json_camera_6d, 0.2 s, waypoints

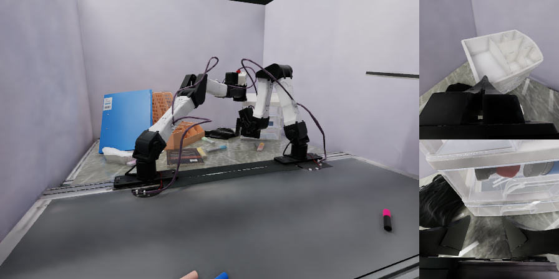R 225 -30 1238, 20 -1 98, 97 12 -20, 86. L 209 -240 1221, 58 -17 80, 82 15 -56, 0. Camera 307, 0 -97 -24
{"right": {"position": [0.225, -0.030, 1.238], "rotation": [0.117, -0.992, -0.036, 0.972, 0.122, -0.201], "gripper": 0.086}, "left": {"position": [0.209, -0.240, 1.221], "rotation": [0.021, -0.975, -0.222, 0.817, 0.145, -0.557], "gripper": 0.000}}

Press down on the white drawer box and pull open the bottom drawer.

{"right": {"position": [0.228, -0.033, 1.254], "rotation": [0.121, -0.992, -0.041, 0.972, 0.127, -0.198], "gripper": 0.087}, "left": {"position": [0.207, -0.211, 1.227], "rotation": [0.060, -0.986, -0.157, 0.824, 0.138, -0.550], "gripper": 0.000}}
